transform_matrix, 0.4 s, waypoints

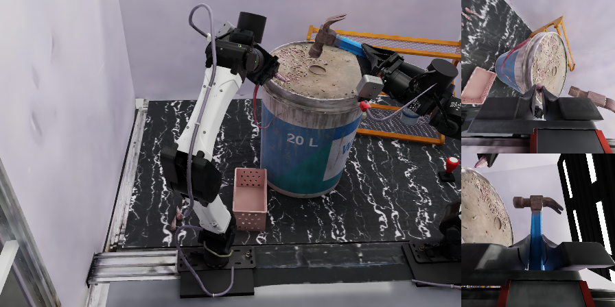R 221 -46 475, 62 73 27, -14 -24 96, 25. L 254 160 413, 82 -28 -50, 25 -62 75, 14. Camera -738 297 997, 76 -3 -65, -4 -100 0
right matrix: -0.770 -0.142 0.621 0.221 0.636 -0.238 0.734 -0.046 0.044 0.961 0.274 0.475; gripper: 0.025
left matrix: 0.520 0.246 0.818 0.254 0.735 -0.618 -0.281 0.160 0.436 0.747 -0.502 0.413; gripper: 0.014

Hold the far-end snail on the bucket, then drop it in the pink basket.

right matrix: -0.765 -0.145 0.628 0.221 0.642 -0.254 0.724 -0.048 0.054 0.956 0.287 0.481; gripper: 0.000
left matrix: 0.540 0.277 0.795 0.209 0.628 -0.762 -0.161 0.204 0.561 0.586 -0.585 0.367; gripper: 0.000
